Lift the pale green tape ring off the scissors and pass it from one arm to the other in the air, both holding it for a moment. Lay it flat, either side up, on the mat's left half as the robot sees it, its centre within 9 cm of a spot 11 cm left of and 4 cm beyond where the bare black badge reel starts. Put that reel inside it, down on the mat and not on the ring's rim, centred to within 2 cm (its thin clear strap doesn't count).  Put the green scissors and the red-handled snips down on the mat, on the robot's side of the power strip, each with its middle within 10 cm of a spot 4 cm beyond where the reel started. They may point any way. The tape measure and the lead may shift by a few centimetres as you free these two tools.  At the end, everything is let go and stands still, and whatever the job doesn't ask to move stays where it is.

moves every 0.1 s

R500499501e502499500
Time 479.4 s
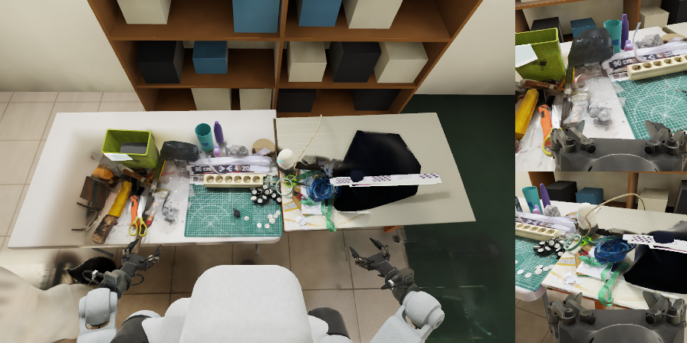C564 R599773312470559575593501537090e565753188 L400771311517558580597504476090e404729166

R501498503500499499500e507498500
R503496507500497497500e515495500
R504494511500495496500e524491501
R504492515500493495500e531487502
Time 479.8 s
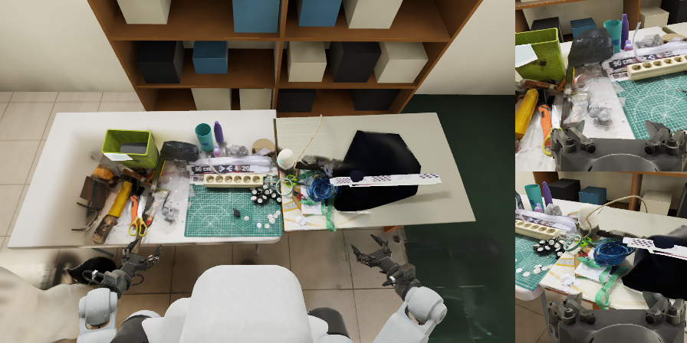C564 R600771315469560574591497541090e571750188 L400771311517558580597504476090e404729166

R504490518500492493500e537484503
R503489521499491492500e542479505
R501489523499490492500e547475508
R499489526499489491500e550470511
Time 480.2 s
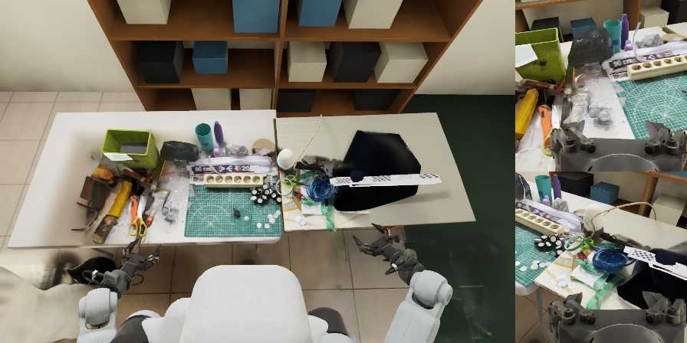C564 R600766324467563570585488551090e587742191 L400771311517558580597504476090e404729166

R496490528498488491500e552465516
R492491530497486491500e554460522
R489493531497485490500e554455527
R485495532496485490500e551451532
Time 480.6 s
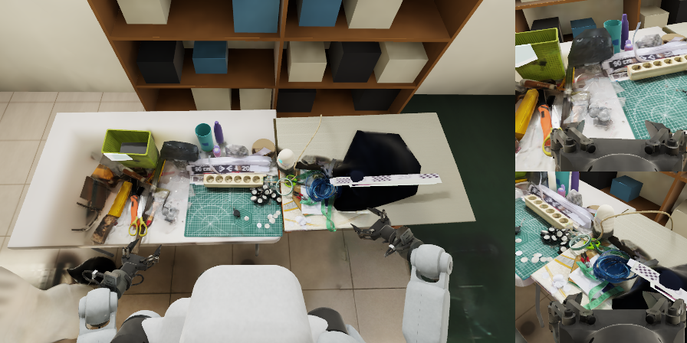C564 R597763336462569562572480566090e607726200 L400771311517558580597504476090e404729166

R481499532495485490500e547448538
R478501532495485490500e542445544
R475505530495485490500e536443549
R472509529495485490500e530442555
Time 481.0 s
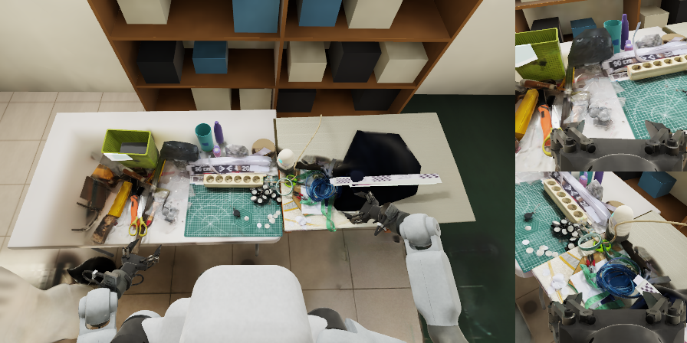C564 R587763349460576551555475580090e622705218 L400771311517558580597504476090e404729166

R469514527494486490500e522442560
R467517524493486490500e514443565
R466520522493486489500e506445569
R466524520493486489500e497449571
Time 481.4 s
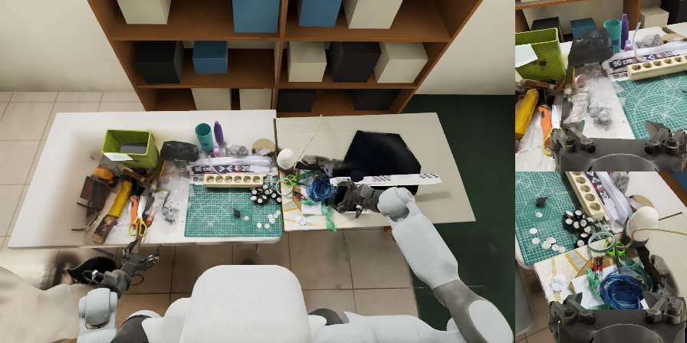C564 R574769359463585538537476590090e626684243 L400771311517558580597504476090e404729166

R464526517494487490500e489453571
R467526516495488490500e482457569
R467525514495488490500e475462568
R468527512495489490500e469467566
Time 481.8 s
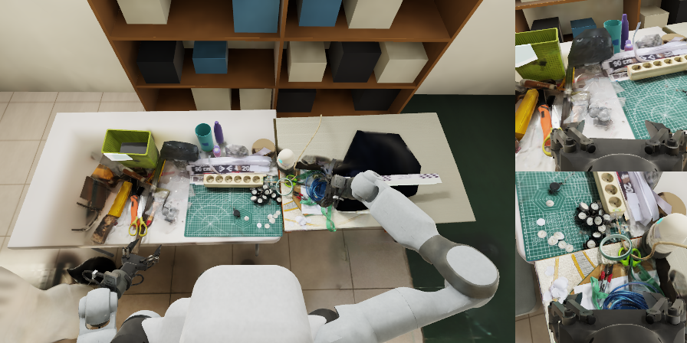C564 R561779365469591528520478595090e618668269 L400771311517558580597504476090e404729166

R468527510496489490500e464472562
R469527508497489491500e461478557
R470526507497490491500e459482552
R473525506498491492500e459486546
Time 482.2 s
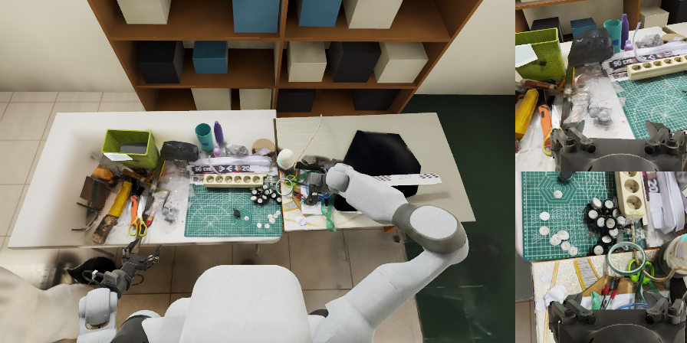C564 R549789369476595521505480598090e603659290 L400771311517558580597504476090e404729166

R474522505499492493500e460489540
R478521503499493493500e462492534
R479518503499493494500e465495529
R481515502499494496500e469497523
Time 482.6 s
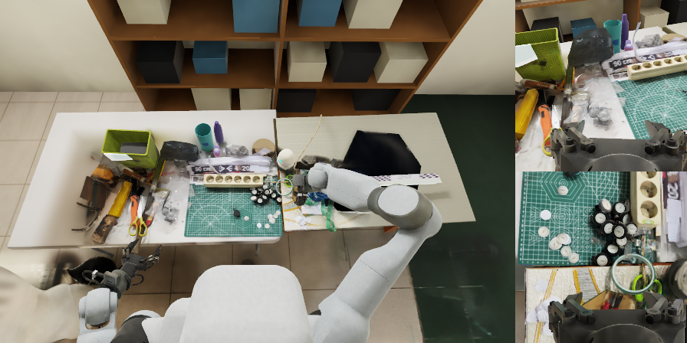C564 R540796371482597518495480598090e590656302 L400771311517558580597504476090e404729166

R485512502500496497500e475498518
R490509501500497497500e482499512
R494505500500498498500e489500507
R498502501e495500503
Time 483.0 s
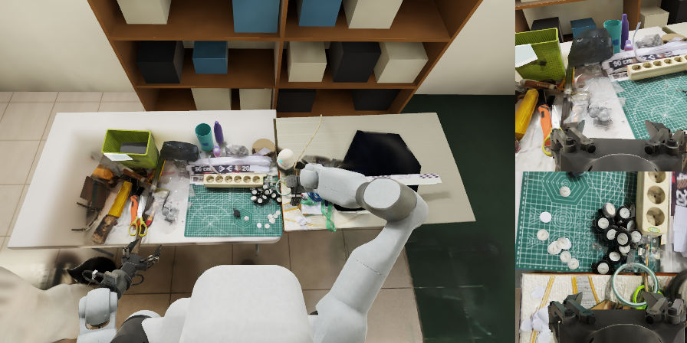C564 R536799371484597518491480598090e583656306 L400771311517558580597504476090e404729166

hold
hold
hold
hold
R499506502499500500460 L512501509499506501460
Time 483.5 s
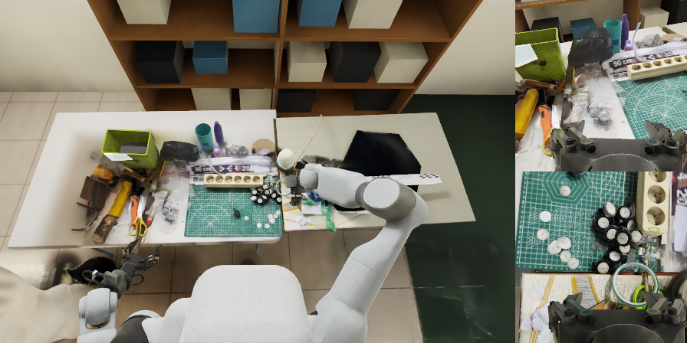C564 R536799371485597518491481598084e582656307 L401771312518558579597505474084e402729167

R498511503499500500460 L524502518498512503460
R497510501499500500460 L520502516498510502460
R496510502499500501460 L520503516498511502471e457493526
R495511504500500501471 L525504519497513502483e447489536
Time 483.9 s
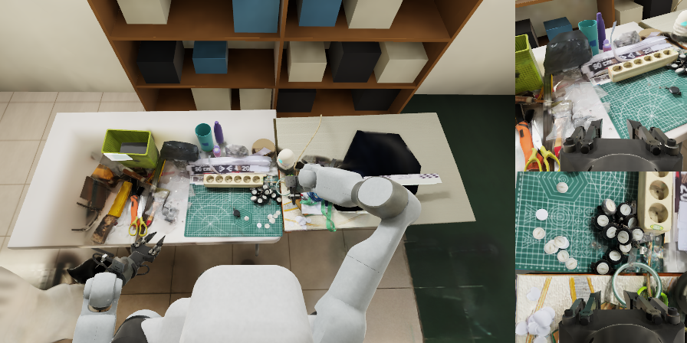C564 R536804372484597517491482598029e581659309 L410772319529562573591507459035e386729177

R497509502500500500485 L519503514498510502493
R496509501 L519503515498510502500
R496511504499500501500 L525504519497513503500e456489547
R496509502 L519502516498510502500e462484540
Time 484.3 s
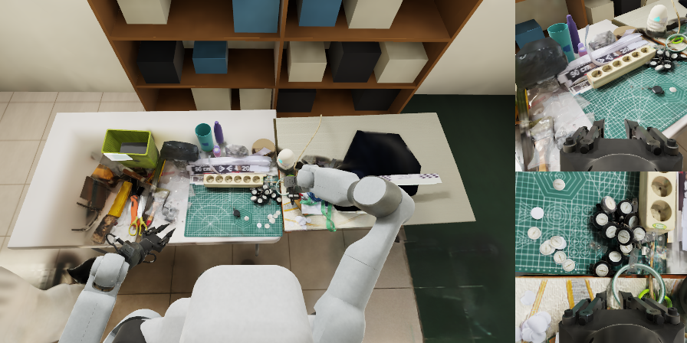C564 R535808373484597516491482598020e579663311 L419772326538565566583508444031e369725193

R497510502 L518504514498510502500
R495511503 L524505519497513503500
R496509502 L518502516498510503500e469476547
R496509502 L518503516498510502500e470466551
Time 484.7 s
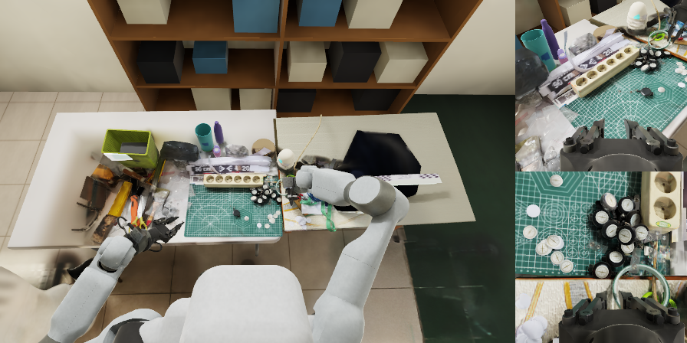C564 R534812374484597516491483598020e578666312 L428773333546568557573508432031e357718211

R496511502 L524505518497514503500
R496509501 L515504515498510503500
R497504500499500501479 L516503516498509503500e494492543
R498500501499500501479 L524504519497513503500e503513548
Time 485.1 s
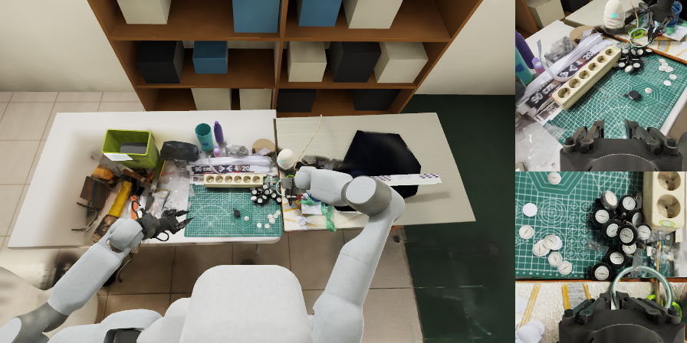C564 R534815374484598515492483598009e577668313 L437775339552572546560508420031e351713231

R498499501500500500489 L516502518498510503500
R497499501500500500494 L519501519499509502500
R498499500500500500494 L524502520498513503500
R499499500500500500494 L520500518498509501500e511510537
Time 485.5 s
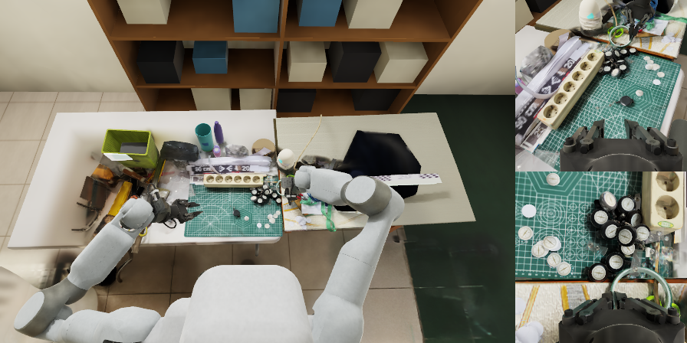C564 R533814374484597515492483598006e577668313 L445775346557575535545507411031e356722247

R508492498 L518501520498508501500e511505538
R516484495 L522504521498513503500
R517485497 L519501518499510502500
R501480496499500501495 L516502518498509502500
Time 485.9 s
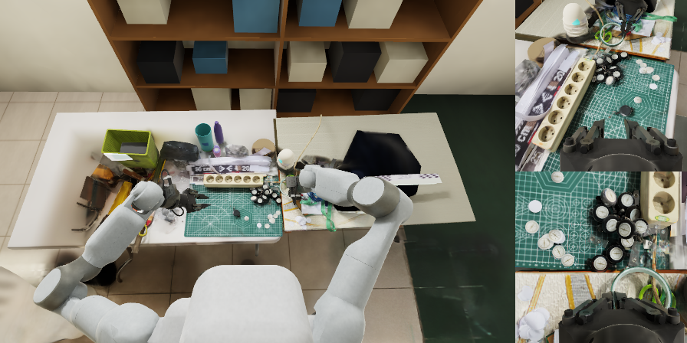C564 R537809373484598515492484598006e580664311 L453776353559577524531506405031e361724263

R487473493499500503495 L521504519497512503500
R487475497 L519502517498509502500
R480487496498501505495 L513503515498507502500
R470496493496501507495 L513505514498509502500
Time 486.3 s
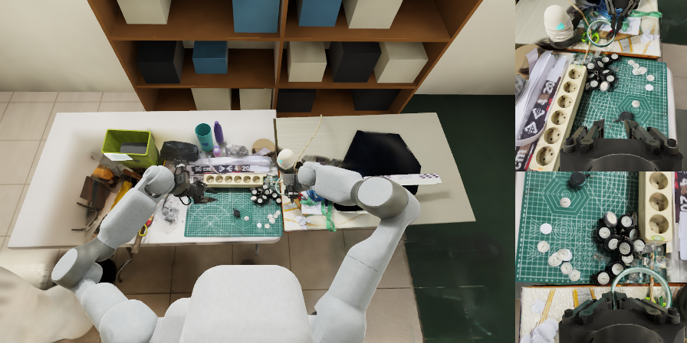C564 R530802370478597512493486599006e581660309 L461777359559580512516503401031e369725276

R464498492497500508495 L516504515498510502500e518491532
R475499494498500506495 L509503511499506502500e511490522
R475500493497500506495 L509504512499504502500
R469501492497501507495 L514507513498506502500
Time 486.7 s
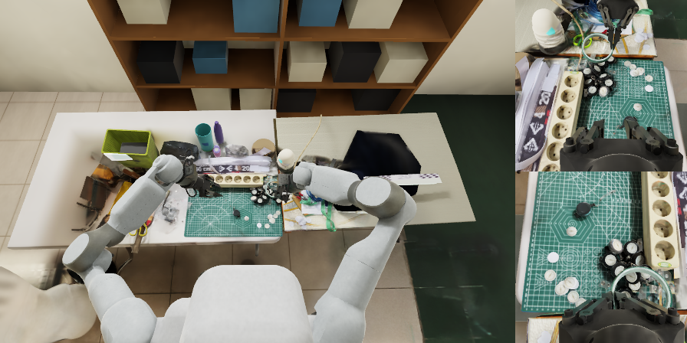C564 R520802367470595509495489599006e580662310 L465779363558581506508502400031e374723286

R463500492497501508495 L518507515499507502500
R474500494498500505495 L510505511499503501500
R475501494497500505495 L511509513499500501500
R468501493497500507495 L516514517500500502500e518494518
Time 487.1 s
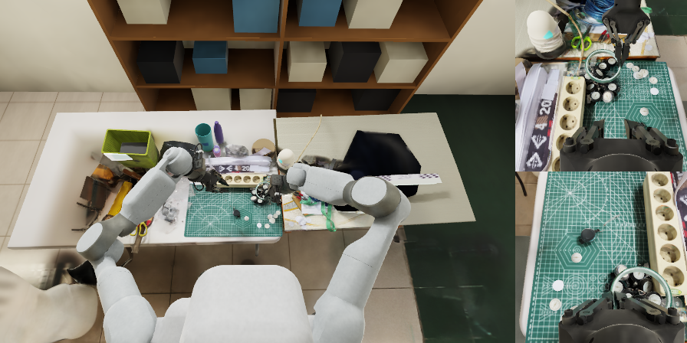C564 R506802364461592505497493600006e579665312 L472782369557582501502500400031e382722294

R465501492497500508495 L521516517e521493520
R475501494498500505495 L511512513
R480500496498500504495 L508511510499500502500
R480500497498501504495 L508510510
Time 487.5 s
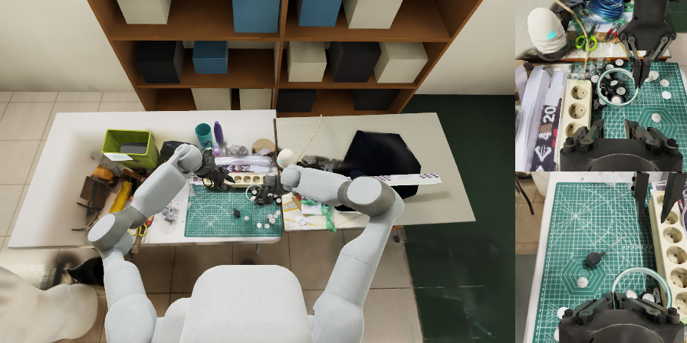C564 R496802361454589502498497600006e577669313 L478787374555583501501500400031e389721300

R482500496498501504495 L509509508500500501500
R485500497499500503495 L505509508
R488500499499500503495 L505507506
R490500499 L504505505500500501500
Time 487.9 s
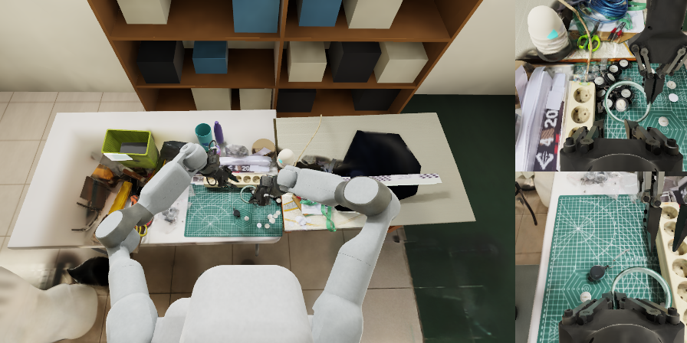C564 R490802360450587500498499600006e576671314 L481790377555584501501500400031e393722302

R492501499 L503504504e505495505
R493500499500500502495 L503503504
R494500498 L501504504
R495500499 L502503503
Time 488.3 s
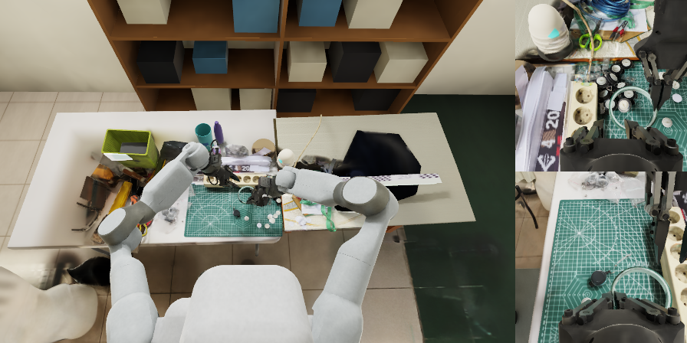C564 R488802359449586500498499600006e575672315 L482791378554584501501500400031e395721304

R495500499499500501495 L503503503500500501500
R495500499 L503503503
R497500500 L501502502
L499501501
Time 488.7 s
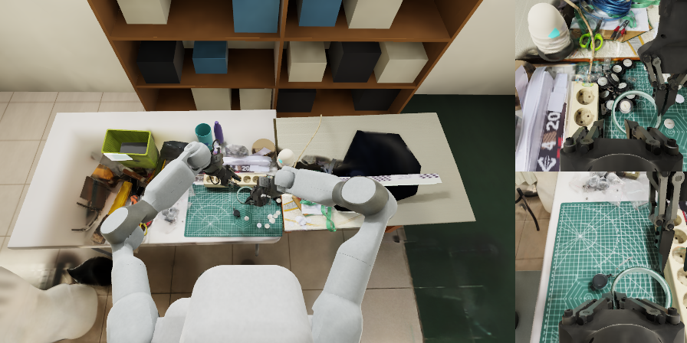C564 R486802359448585499498500600006e575672315 L483792379554584500501500400031e397721305

hold
hold
L505507500
L510513500
L511515498
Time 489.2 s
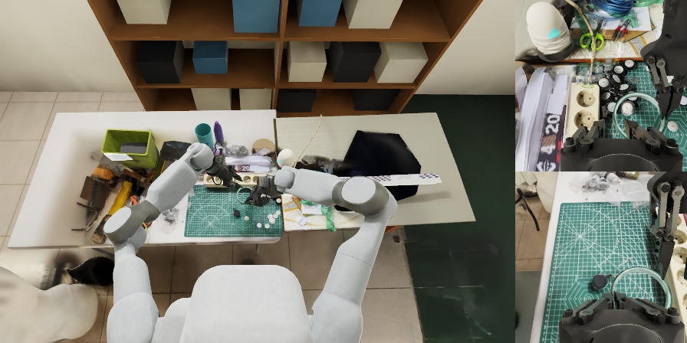C564 R486802359448585499498500600006e575672315 L485795379554584501501501400031e398722305

L508513499
L506511500
L506509499
L504507499499500499500
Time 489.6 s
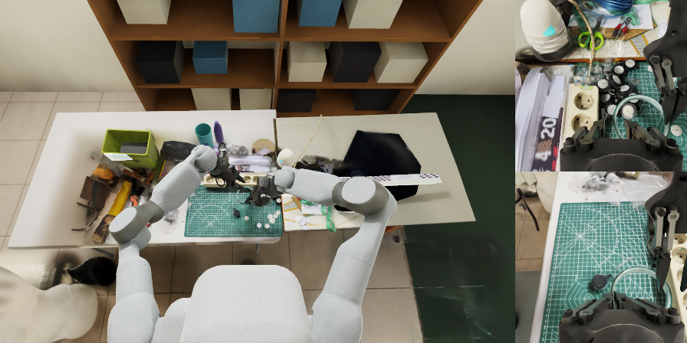C564 R486802359448585499498500600006e575672315 L488798379554584501501500400031e401723306

L503506499
L503506499
L504505499
L504505499
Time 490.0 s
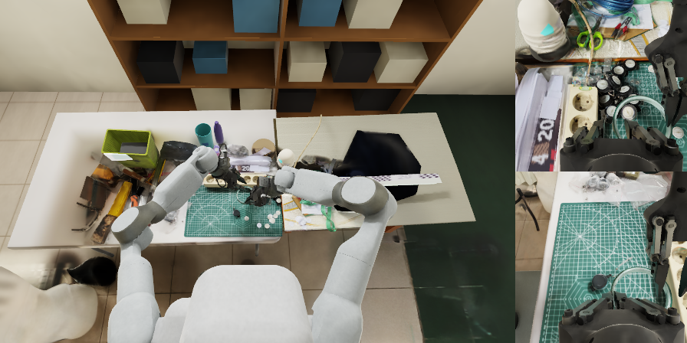C564 R486802359448585499498500600006e575672315 L489800379554584500501500400031e402724306

L503504500
L502502499500500500469
L500501499500500500469
L500501499500500500481
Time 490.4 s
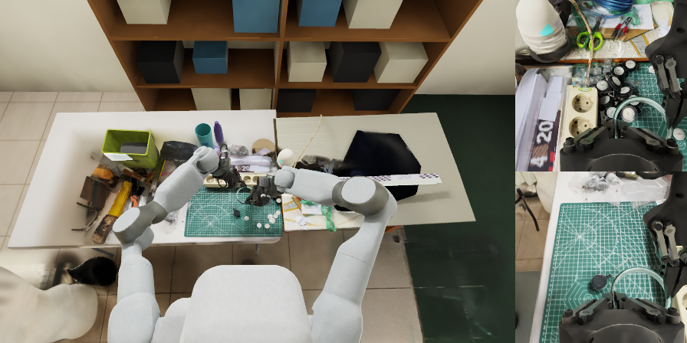C564 R486802359448585499498500600006e575672315 L490801379554584500501500400006e403724306

L499501500500500500495
L499501500500500500495
L499501500500500500495
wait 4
R500500500500500501518
R500501500500500501518
R501501500500501500515
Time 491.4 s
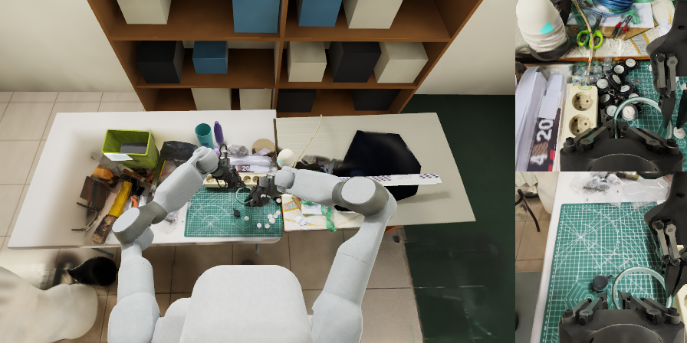C564 R486802359447585499498500600020e575672315 L489801379554584500501500400006e403725306

R501500501500501500505 L502499499
L502499499
L502499499
hold
R507487500
R515474500
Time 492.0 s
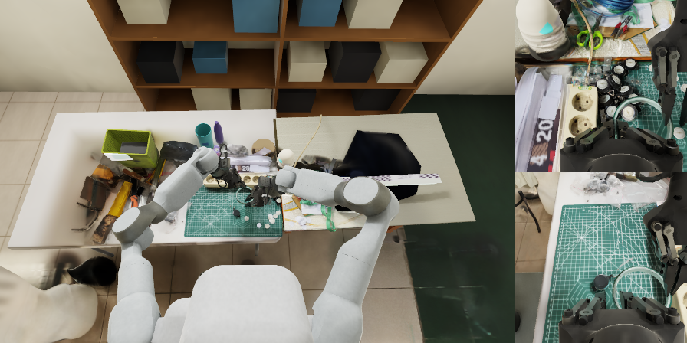C564 R488799358447585499498501600023e577671314 L489801379554584500501500400006e402725305

R516476502
R515490503501501499515 L486502497500494500495
R515500501500502499515 L472504494500488500495
R514502501499503499511 L467505492500488500495
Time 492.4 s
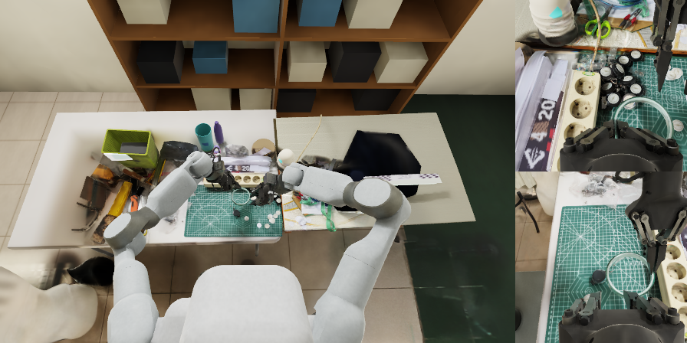C564 R493795360447585500500500600036e581667311 L482803378553584507513500401006e395727300

R514502502499503499500 L471502490500489500495
R514502502500503499500 L471501490500488500495
R514502502500503498500 L470503492500489500495
R514502501500503498500 L471503491500489499495
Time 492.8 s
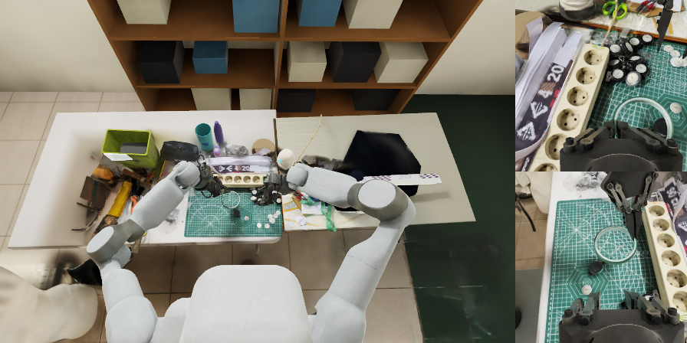C564 R498795361449586502504500600038e583667310 L469804374551584516529500404006e384729290

R514501502500503499500 L469503491500488500495
R514502501499503499500 L470503491500489500495
R514502501499503499500 L472502492501489500495
R514502502500503499500 L468503491501487500495
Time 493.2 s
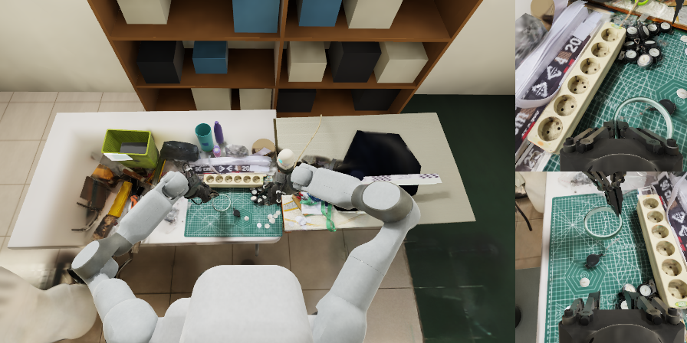C564 R503795361449586504508501600038e586666308 L456805371548584525546500411006e375730280

R514502502500503499500 L470503491500488500495
R515502502500504499500 L468506491500488501495
R517502502500504499500 L468507491500487501495
R513501501499503499500 L474507492499490501495
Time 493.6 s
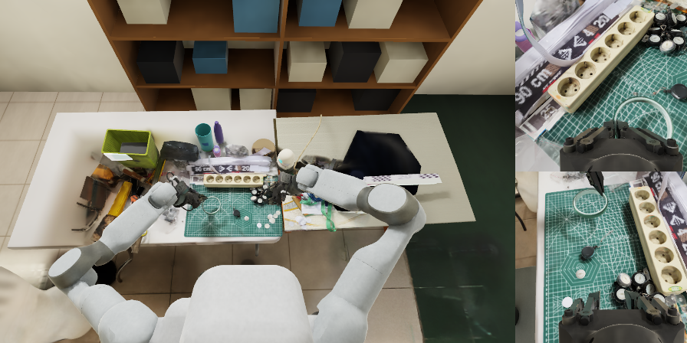C564 R508796362450587506513501599038e589666306 L443808368542585533563500422006e365723273

R512501501499503499500 L481516494500496501495
R513501502500503499500 L482523497501498500495
R515502502500503499500 L479528496
R516502502500503498500 L485522498e499495503
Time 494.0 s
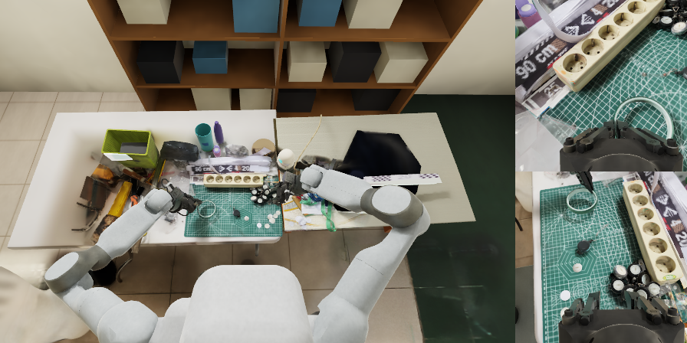C564 R513796363451587507516501599038e591666305 L437816366541584535565500424006e364723270

R519502502500504498500 L494516500e500494507
R520502503500504499500 L496508501500500501517
R520503503499504499500 L498503501500499501517
R520503503499505498500 L499500502500499500514
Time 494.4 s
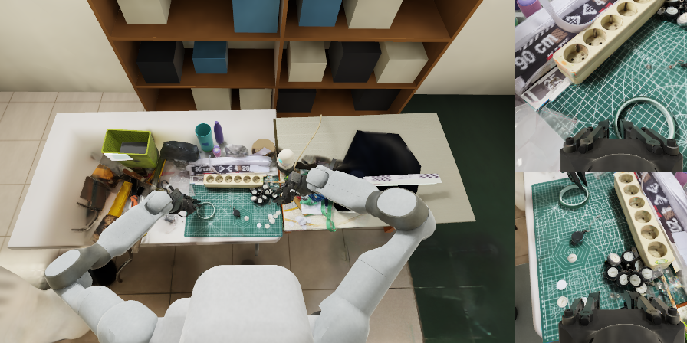C564 R520797364453588509522501598038e593666302 L436819366540585535566501424020e363721271

R521502504500505498500
R519501503500504499500 L498486494500499500531e492486499
R518502502500504499500 L495473489500498500530e485478493
R514502502500503499500 L495475490500500501520
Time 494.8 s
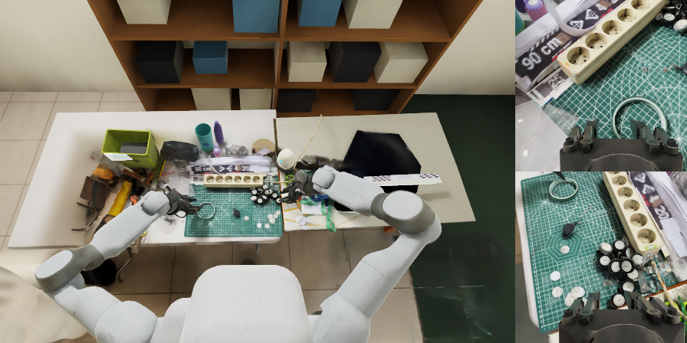C564 R526797366455588512527501596038e596665300 L434813364539585536567500426049e360717270

R515502502500503499500 L508486491498493501505
R518502503499504498500 L517492490496486501500
R522502504499505498500 L527493489496485500500
R521501504500505499500 L528495490497485502500
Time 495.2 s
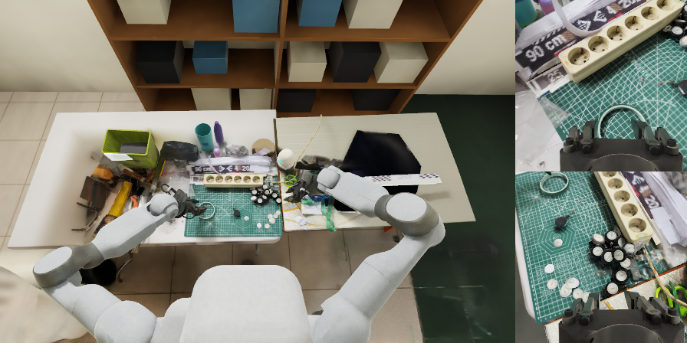C564 R532798367457589513532501595038e598665299 L441810361530587539582498442051e361714273

R521502503500505499500 L529497489497486502500
R521502504500505498500 L530497487496486501500
R521502504500505498500 L528496490496485502500
R521502504500504499500 L531495490496484501500e520507523
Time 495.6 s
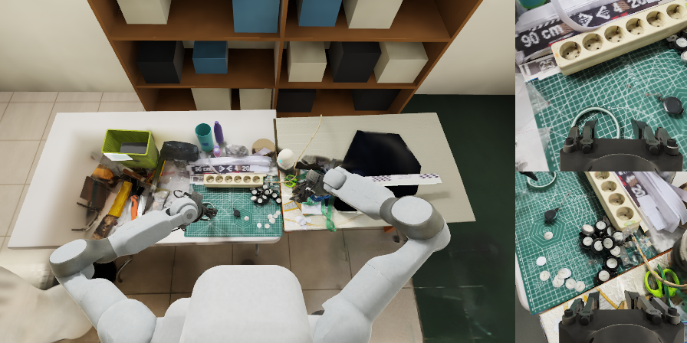C564 R540798368459590516537501593038e600666296 L452809356518590539593497463051e367718280

R522502504499504499500 L531495491497484500500e522502526
R521502504499505498500 L527496491497485502500
R521502504500505498500 L528497490496485502500
R520502503500504499500 L530496491496484501500
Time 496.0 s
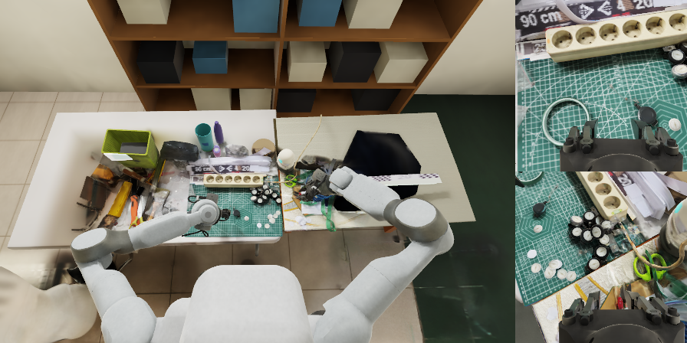C564 R547799369461591517543501590038e602666294 L463807353507593537599498487051e377721290

R520502503500504499500 L526497493497485501500
R517501502500504499500 L521498494497488501500e524504517
R514501502500503499500 L516499495497490500500e519498516
R509501502 L507499500499494501500
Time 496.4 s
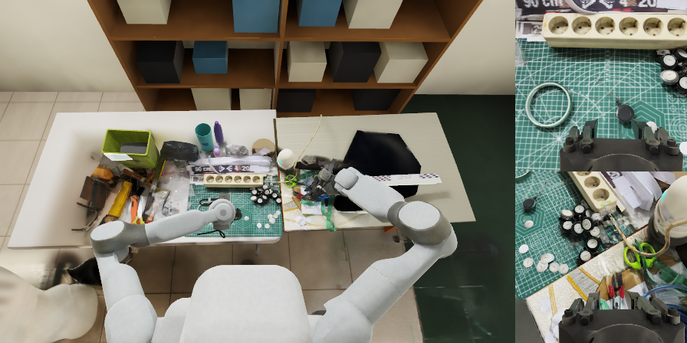C564 R552799370463591519546500589038e603666293 L472806350500594534600498504051e387724297

R508501501500502499500 L505500499499495501500
R508501501 L506500498499494501500
R508501501499502499500 L508499498499495500500e510491512
R507501501 L506500499499496500500e508486513
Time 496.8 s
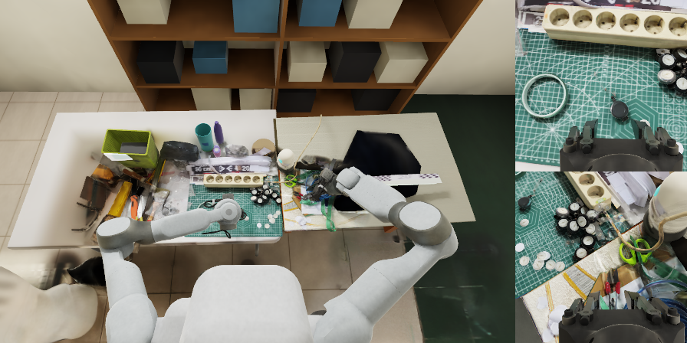C564 R555799371464591519548500588038e604666293 L475806349498595532599499511051e390723300

R505501500 L503499502500497501500
R505502500 L504500499500497501500
R505502500500501499500 L504500499499497501500e508489510
R506501500 L504500499499497501500e508485512
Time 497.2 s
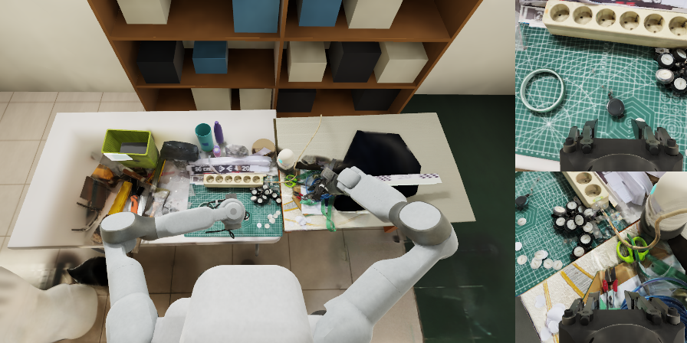C564 R556800371465591520549500587038e604666292 L477806348496595530599500515051e393720303

R505501499 L501498503
R503501499 L500500500
R502501499 Le501495503
R502501499 Le501495503
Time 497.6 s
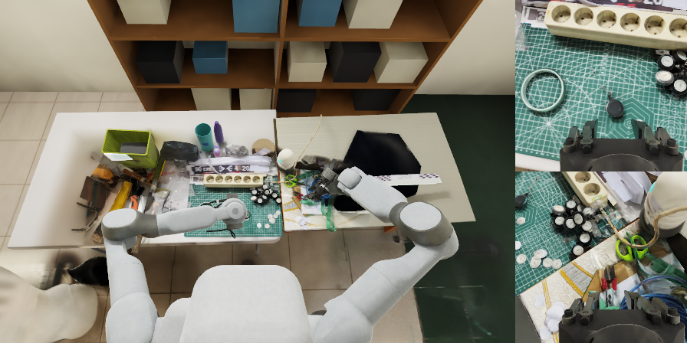C564 R557800371465591520549500587038e604666292 L477806348495595531599500516051e394717305

R502501499
hold
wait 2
R495513503499501498500 L500512506
R489526505498501496500 L500524510500501500500
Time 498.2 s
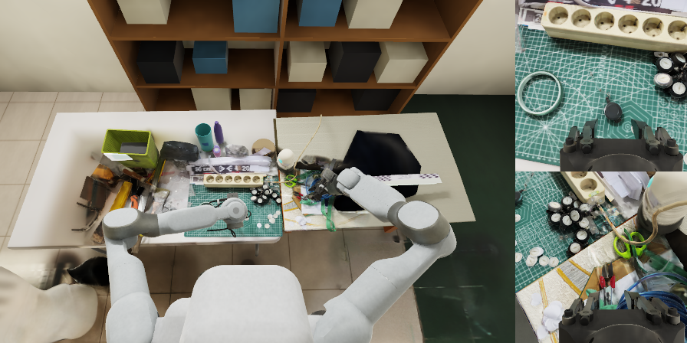C564 R557803372467592520551500586038e602668294 L478808350495595531599500516051e395718306

R482533505497500496500 L498530510499502500500
R482533506497499496500 L497529510499502501500
R487526505 L497521508e507500503
R490518503 L498516504e505498503
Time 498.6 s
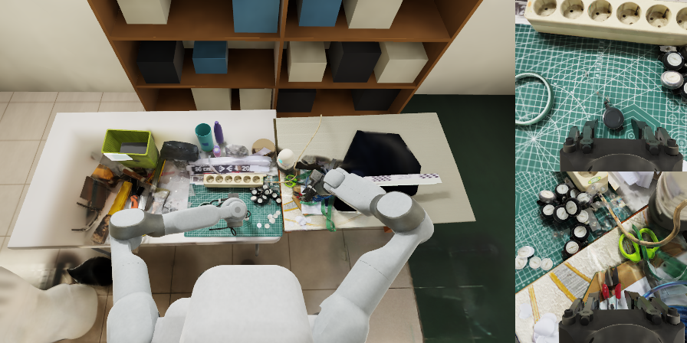C564 R552814374471594517550500586038e595673302 L478818353496595530599500513051e398720306

R495509502500500500461 L498507503501500500460
R497503501500500501461 L498502502500500500460
R495503497500500501474 L499500500500500500460
R497502498500500500479 L499500500500500500469
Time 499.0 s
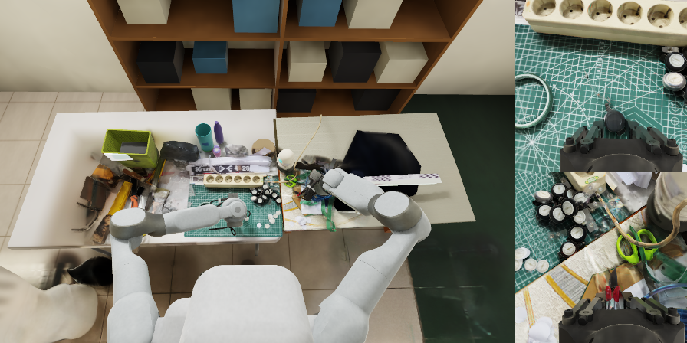C564 R551815375471594518551499586021e594674303 L477819354496595531599500513031e398720306

R497502497499500500479 L499500500500500500469
R497502497499500501479 L499500499500500500469
R488502496499493501490 L499494499
R479502497500486500490 L500487499
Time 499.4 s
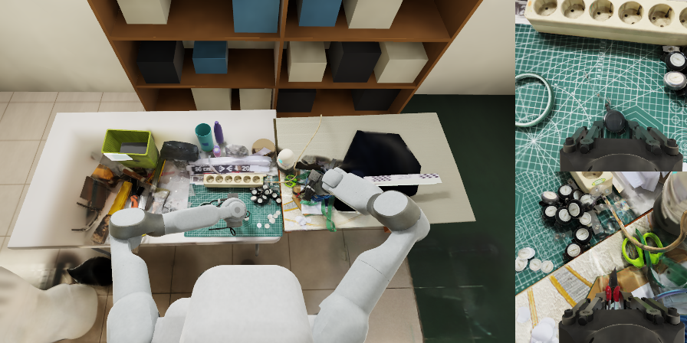C564 R549815374469594515545500589021e593674304 L477818354495595531599501513031e397719306

R475502498500484499490 L497483502
R475502497500484500490 L495482503
R476494497500487500490 L491484502
R479487498500490499490 L492486502e491485502
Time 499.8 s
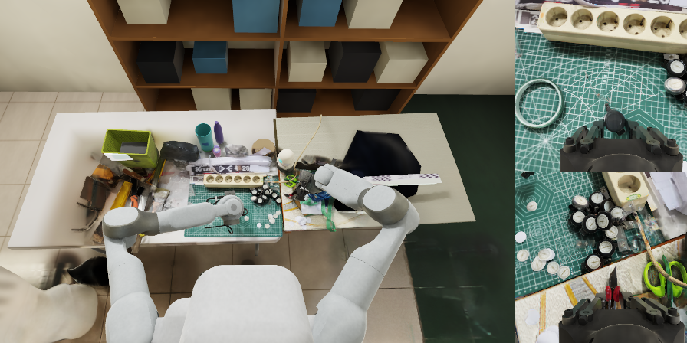C564 R539814372467594509526500596021e588674308 L474812354495595531599500514031e394716306

R485486501500494500490 L495491501e495485504
R490486502 L496494502
R492485501 L496496500
R492484501 L496495501
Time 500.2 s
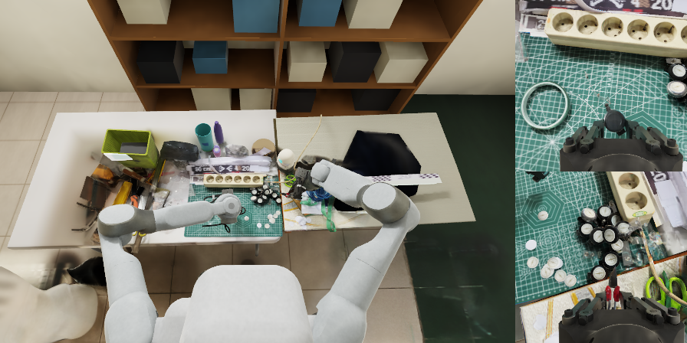C564 R536809372467594507523501597021e587670308 L472810355495595531599500514031e393712307

R493487500 L497496500
R495489501 L498497500e499490503
R496491501 L498497500e500489504
R496492501 L498497502
